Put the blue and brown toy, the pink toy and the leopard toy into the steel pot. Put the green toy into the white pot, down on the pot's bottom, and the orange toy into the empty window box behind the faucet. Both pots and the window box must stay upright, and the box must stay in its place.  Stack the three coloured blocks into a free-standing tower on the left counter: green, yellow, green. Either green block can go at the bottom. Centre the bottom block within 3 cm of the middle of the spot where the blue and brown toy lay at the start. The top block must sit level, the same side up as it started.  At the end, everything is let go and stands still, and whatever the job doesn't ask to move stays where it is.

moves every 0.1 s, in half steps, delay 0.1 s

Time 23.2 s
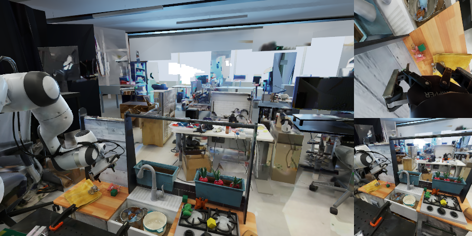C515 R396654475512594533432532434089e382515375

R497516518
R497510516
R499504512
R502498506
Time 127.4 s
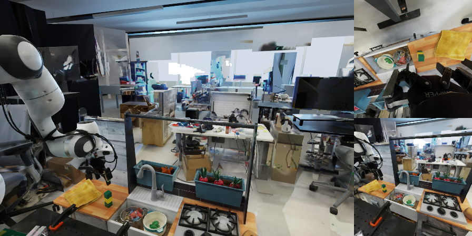C515 R403642444507599511416500555089e385494361

R502504504
R502504504
R502504504
R502504504
R502504504
R502504504
R502504504
R502504504
R502504504
R502504504
R502502506
R502502506
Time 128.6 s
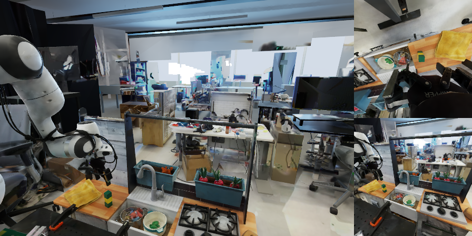C515 R403643444507599511416500555089e385494361

R502500506
R500500504
hold
hold
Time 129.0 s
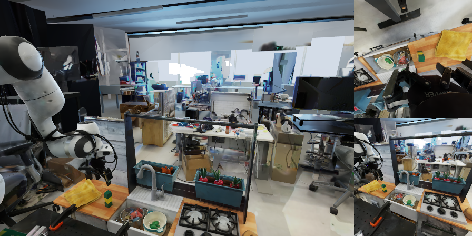C515 R404643444507599511416500555089e384494361

hold
hold
hold
hold
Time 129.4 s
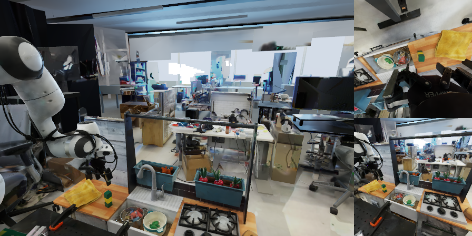C515 R404643444507599511416500555089e384494361

hold
hold
hold
hold
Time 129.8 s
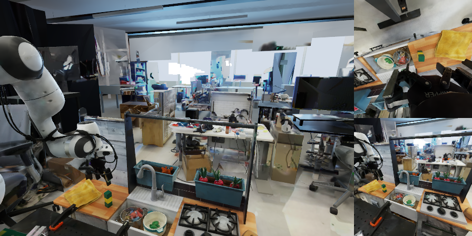C515 R404643444507599511416500555089e384494361

hold
hold
hold
hold
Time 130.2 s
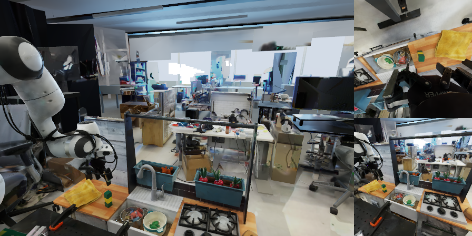C515 R404643444507599511416500555089e384494361

done
